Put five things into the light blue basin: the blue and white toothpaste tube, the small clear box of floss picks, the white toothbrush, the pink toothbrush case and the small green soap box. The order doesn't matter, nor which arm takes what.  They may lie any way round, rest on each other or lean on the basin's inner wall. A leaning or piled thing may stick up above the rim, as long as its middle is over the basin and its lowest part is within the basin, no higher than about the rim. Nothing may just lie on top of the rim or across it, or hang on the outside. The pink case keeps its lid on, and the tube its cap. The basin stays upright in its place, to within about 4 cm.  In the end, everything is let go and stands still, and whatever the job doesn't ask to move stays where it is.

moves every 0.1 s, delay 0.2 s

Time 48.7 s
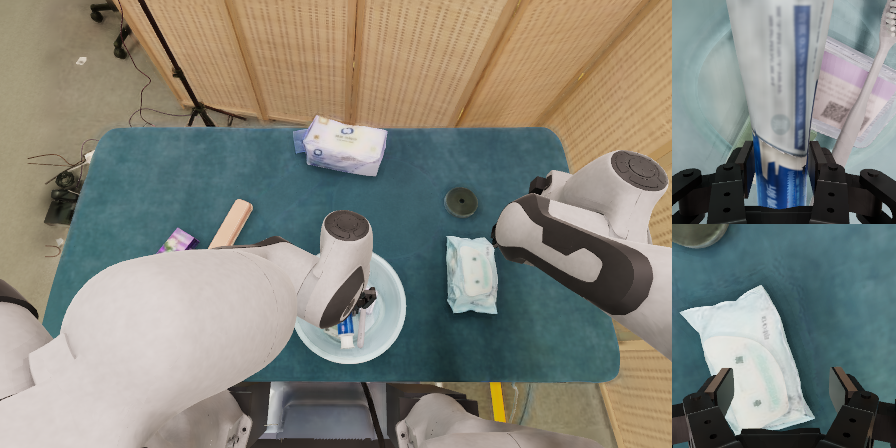C569 R595681304500600499594500465065e562547217 L503703274500596473600502507037e450552238

L504503500
L504503500
L504503500
L504503500
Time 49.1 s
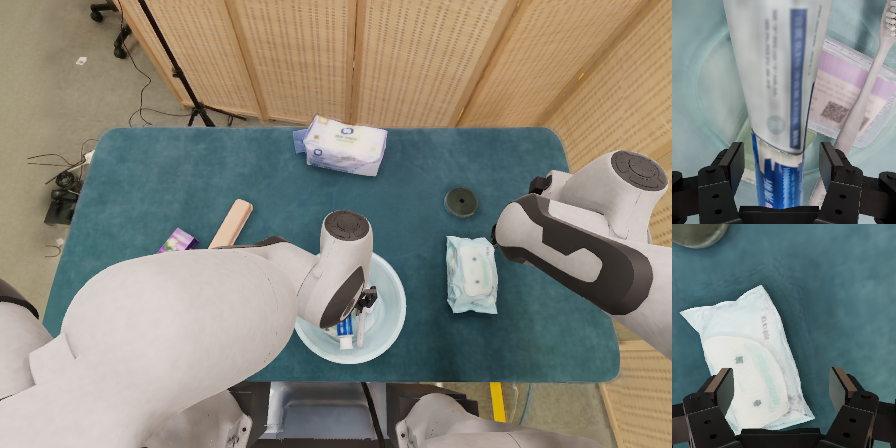C569 R595681304500600499594500465065e562547217 L503703274500596473600502507051e450552238

L503502500
L502502500
hold
hold
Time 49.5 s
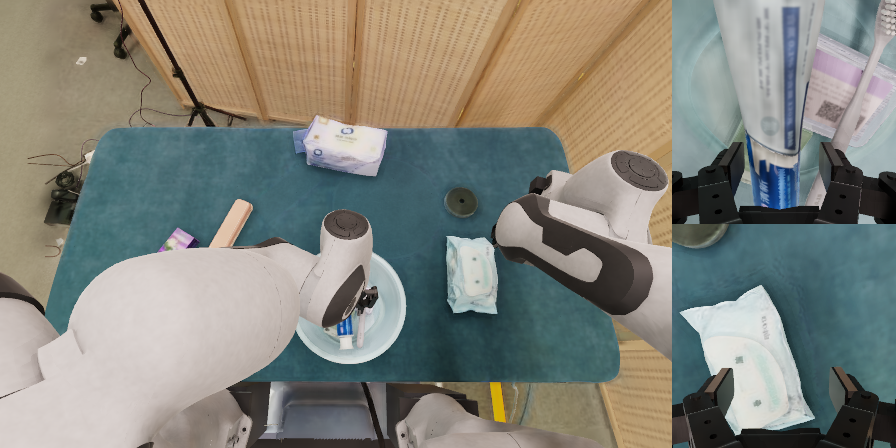C569 R595681304500600499594500465065e562547217 L504703273501596472600500506051e451552238

hold
L499499502
L499499502
hold
hold
